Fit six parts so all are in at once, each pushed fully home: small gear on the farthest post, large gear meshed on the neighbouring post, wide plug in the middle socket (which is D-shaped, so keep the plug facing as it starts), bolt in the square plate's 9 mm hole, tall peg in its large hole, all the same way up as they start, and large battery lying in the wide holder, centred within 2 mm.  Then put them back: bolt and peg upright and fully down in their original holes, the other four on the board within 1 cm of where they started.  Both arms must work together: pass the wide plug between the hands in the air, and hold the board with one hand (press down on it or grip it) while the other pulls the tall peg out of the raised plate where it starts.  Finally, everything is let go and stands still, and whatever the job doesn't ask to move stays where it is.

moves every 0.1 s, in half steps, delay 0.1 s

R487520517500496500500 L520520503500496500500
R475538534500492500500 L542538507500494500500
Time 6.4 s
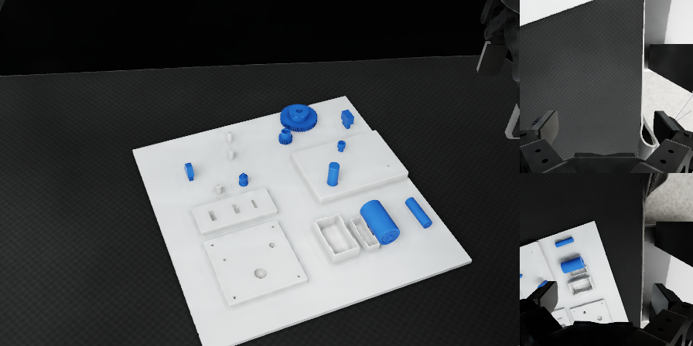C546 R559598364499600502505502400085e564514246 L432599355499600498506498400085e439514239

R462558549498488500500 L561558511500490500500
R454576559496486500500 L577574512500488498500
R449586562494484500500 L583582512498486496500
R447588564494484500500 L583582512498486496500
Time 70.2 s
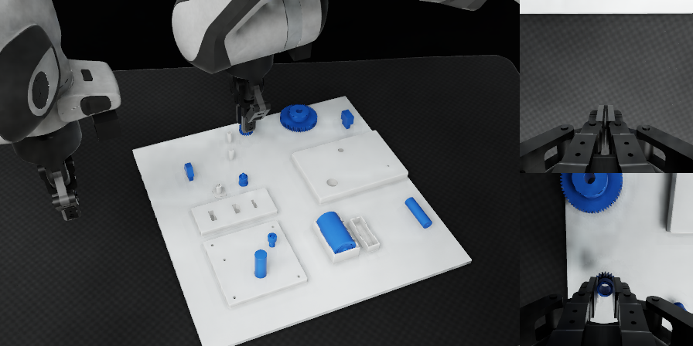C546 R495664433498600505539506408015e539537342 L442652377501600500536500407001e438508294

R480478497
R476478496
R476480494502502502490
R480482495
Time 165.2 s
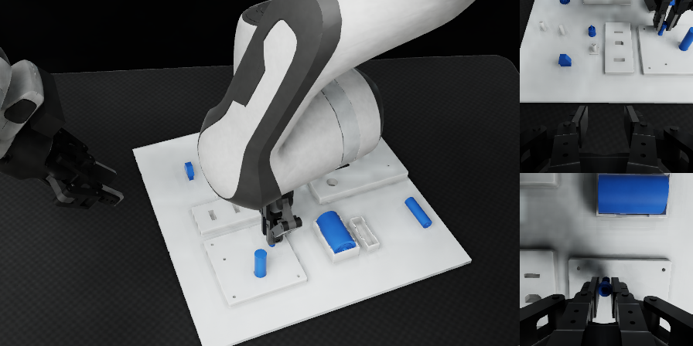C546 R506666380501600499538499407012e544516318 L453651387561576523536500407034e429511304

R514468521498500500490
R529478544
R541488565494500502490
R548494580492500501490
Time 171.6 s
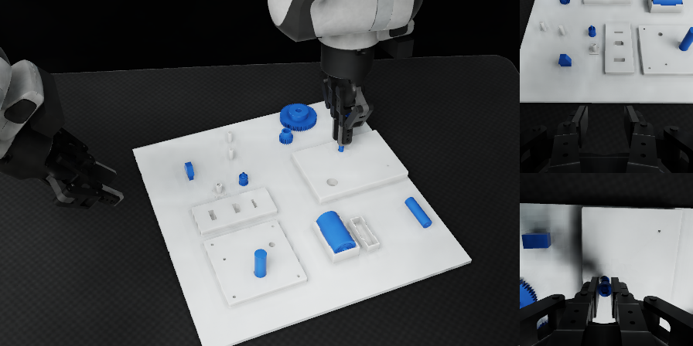C546 R533665426503599483537483409012e550534343 L453651387561576524536500407034e429511304

R498506502
hold
hold
hold
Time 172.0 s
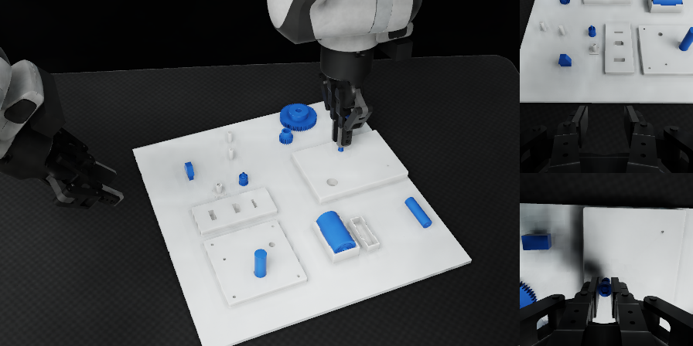C546 R533666427503599483537483409012e550534343 L453651387561576524536500407034e429511304

R498498500508500501490
R500498498512500503490
R500498496518500503490
R500498496524500504490
R500498494526500506490
R500498494528500506490
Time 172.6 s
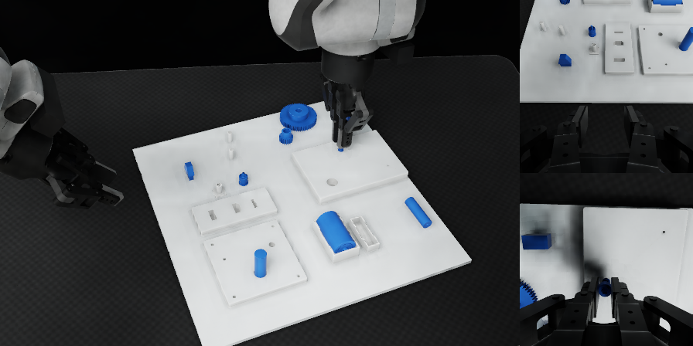C546 R533666426502599488537488408012e550533342 L453651387561576524536500407034e429511304

R500500494524500504490
R500502496520500503490
R500502496514500503490
R500504498510500503490
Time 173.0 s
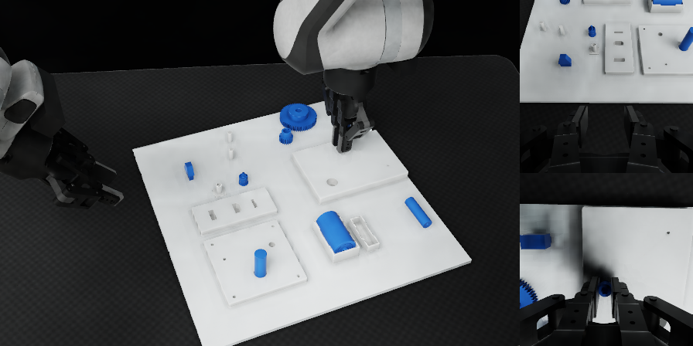C546 R533668426501600497537497407012e550531340 L453651387561576524536500407034e429511304

R500504498508500501490
R500504498508500501490
R500504498506500500490
R500504498506500500490
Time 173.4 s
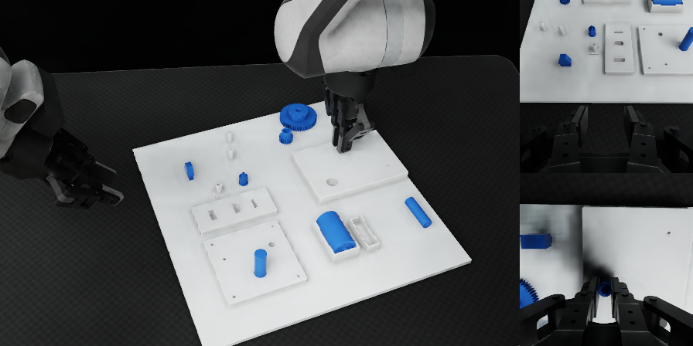C546 R533668426500600498537498407012e551531340 L453651387561576524536500407034e429511304

R500504498506500500490
R500504498506500500490
R500504498506500500514
R500504498506500500514
R500504498506500500514
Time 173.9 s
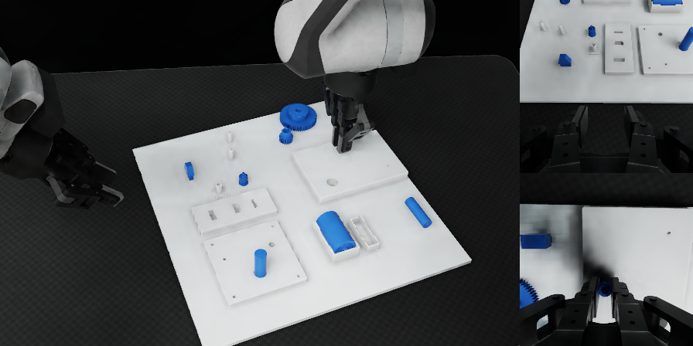C546 R533668426500600498537498407015e551531340 L453651387561576523536500407034e429511304

R500502494504500500506
R501500488
R503496488
R503496488
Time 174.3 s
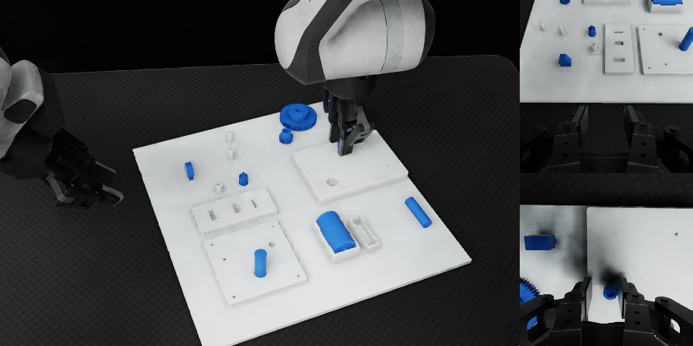C546 R533669427500600501537501407025e551531340 L453651387561576524536500407034e429511304

R503496488
R503496488
R503496488
R503496488
R501476488
R501458488
R501440488
R503424488
R491420461498500500511
R478418438498500500511
R466424415498500500511
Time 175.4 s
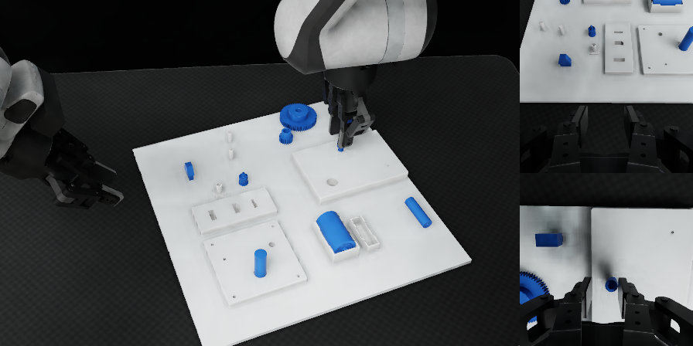C546 R532664427499600502537502407030e551528338 L453651387561576524536500407034e429511304

R464430395
R464440385
R468444385
R470452388
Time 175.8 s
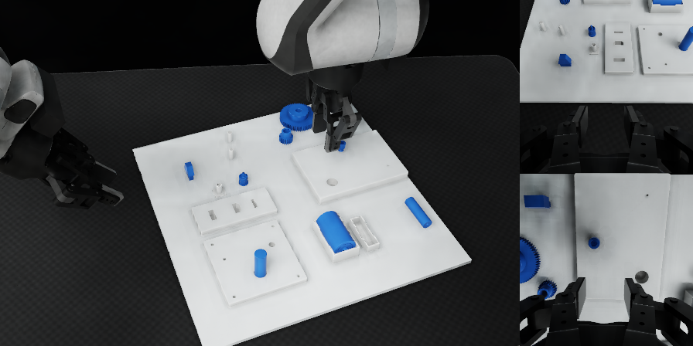C546 R525658417499600502537502407036e550522330 L453651387561576524536500407034e429511304

R470458390
R470466391
R470470391
R470476393
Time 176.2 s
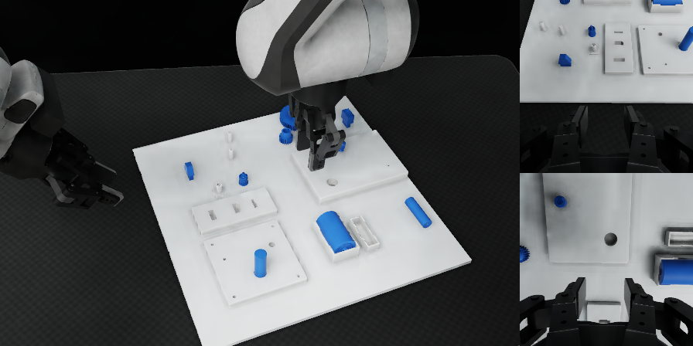C546 R518655404499600500537501407036e549517321 L453651387561576524536500407034e429511304

R470478393
R472480394500498496500
R472480396
R471482398
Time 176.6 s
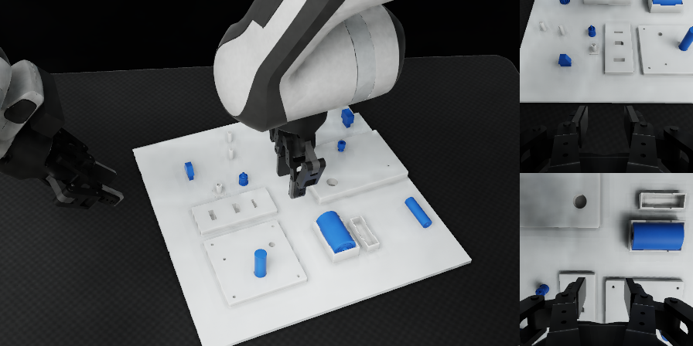C546 R511655391499600500537500407036e548514315 L453651387561576524536500407034e429511304

R473484398
R477488402
R479490406
R486500421
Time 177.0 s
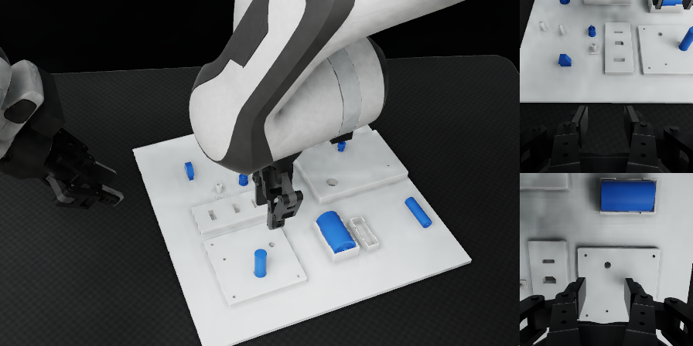C546 R504655378499600499537500407036e547512309 L453651387561576524536500407034e429511304

R493508433
R503504454
R510510471
R513514481
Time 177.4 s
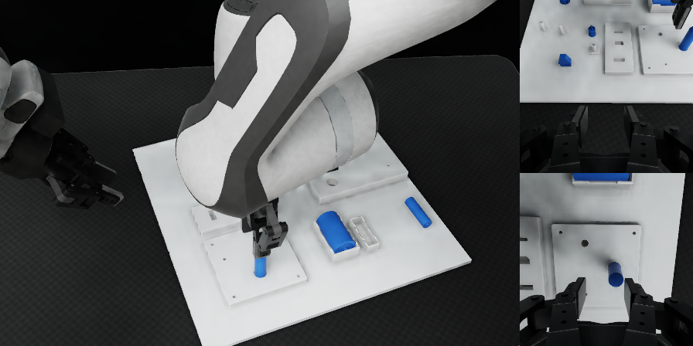C546 R500658370499600499537500407036e546511307 L453651387561576524536500407034e429511304

R513512487
R513518489
R511522493
R511524493
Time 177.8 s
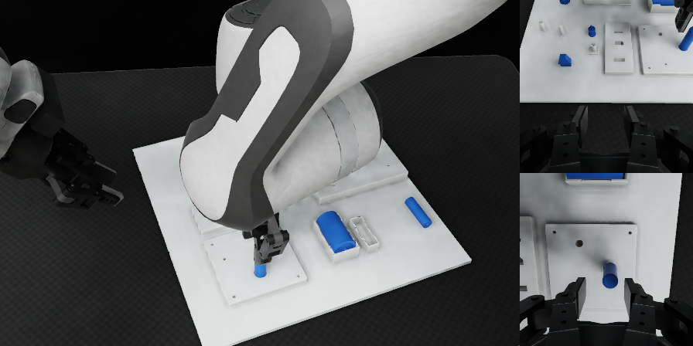C546 R500659368499600500536501407036e546511308 L453651387561576524536500407034e429511304

R510524495
R510524495
R510520497
R512520499
